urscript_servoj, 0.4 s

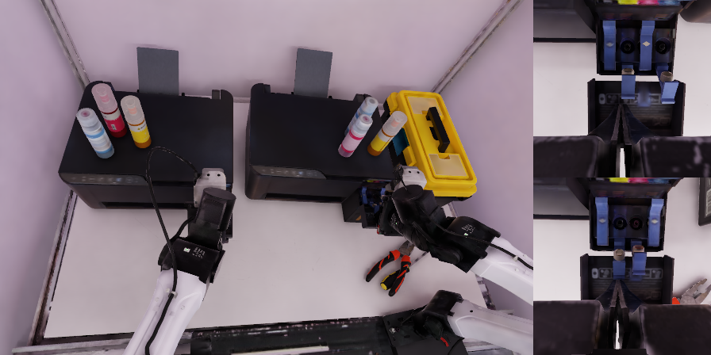R joints 31 61 43 -35 27 32, 256 -226 141, 69 -12 -71, -17 -98 -1, 0. L joints -27 70 47 -25 -14 -14, 296 192 141, 69 -8 -72, -12 -99 0, 0. Camera 36 211 821, 46 -22 -86, -20 -97 15
servoj([0.5330, 1.0659, 0.7483, -0.6116, 0.4641, 0.5536]) # right
rq_move(255) # right
servoj([-0.4713, 1.2245, 0.8266, -0.4415, -0.2524, -0.2487]) # left
rq_move(255) # left

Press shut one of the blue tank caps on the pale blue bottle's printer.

servoj([0.5347, 1.0479, 0.7260, -0.5165, 0.5122, 0.5077]) # right
servoj([-0.4837, 1.2033, 0.8230, -0.3574, -0.2705, -0.2214]) # left
